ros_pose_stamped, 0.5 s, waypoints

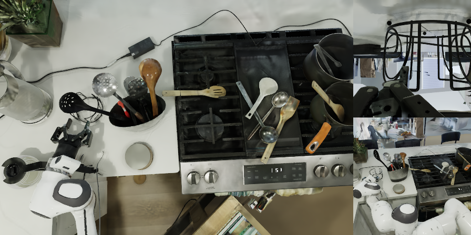R 813 44 68, 59 -72 -36, 77 63 0, 64. Camera 422 -114 942, 16 -15 -98, -69 -73 0
pose: {position: {x: 0.8131, y: 0.0440, z: 0.0682}, orientation: {x: 0.352, y: 0.745, z: -0.245, w: 0.511}}
gripper: {position: 0.0645}

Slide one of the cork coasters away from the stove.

pose: {position: {x: 0.7519, y: 0.0763, z: 0.0888}, orientation: {x: 0.357, y: 0.783, z: -0.213, w: 0.463}}
gripper: {position: 0.0583}
